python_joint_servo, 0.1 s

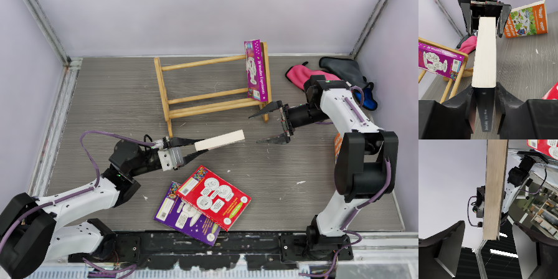R joints 1 100 75 -69 -64 53, 280 -135 214, -4 90 -43, -82 -27 -50, 64. L joints -38 67 22 51 38 23, 223 16 223, 25 -96 8, -86 -26 -43, 22. Camera -173 -11 966, 49 1 -87, -1 -100 -2
right.servo_j([0.011, 1.737, 1.311, -1.205, -1.123, 0.927])
right.gripper.move(0.064)
left.servo_j([-0.660, 1.174, 0.392, 0.884, 0.655, 0.396])
left.gripper.move(0.022)

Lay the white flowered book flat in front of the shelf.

right.servo_j([0.012, 1.746, 1.311, -1.209, -1.120, 0.922])
right.gripper.move(0.065)
left.servo_j([-0.662, 1.156, 0.371, 0.946, 0.665, 0.421])
left.gripper.move(0.000)
